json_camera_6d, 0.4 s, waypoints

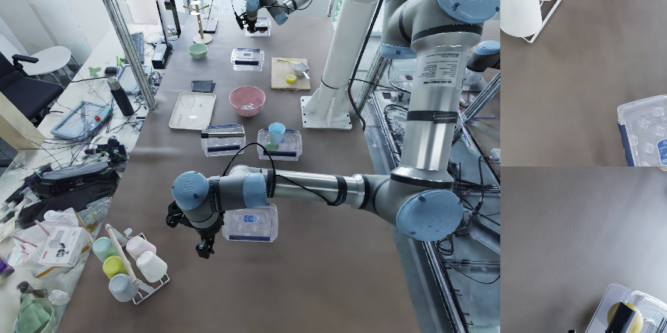R 5 -959 1790, -3 -3 100, -45 -89 -4, 29. L -104 218 786, 7 56 83, 28 -81 52, 88. Camera 1015, 0 -59 -81
{"right": {"position": [0.005, -0.959, 1.790], "rotation": [-0.891, 0.454, -0.011, -0.454, -0.890, -0.039], "gripper": 0.029}, "left": {"position": [-0.104, 0.218, 0.786], "rotation": [-0.959, -0.194, 0.207, 0.276, -0.806, 0.524], "gripper": 0.088}}

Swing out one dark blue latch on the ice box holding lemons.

{"right": {"position": [0.031, -1.117, 1.891], "rotation": [-0.994, 0.112, -0.004, -0.112, -0.993, -0.039], "gripper": 0.028}, "left": {"position": [-0.104, 0.218, 0.786], "rotation": [-0.959, -0.194, 0.207, 0.276, -0.806, 0.524], "gripper": 0.088}}
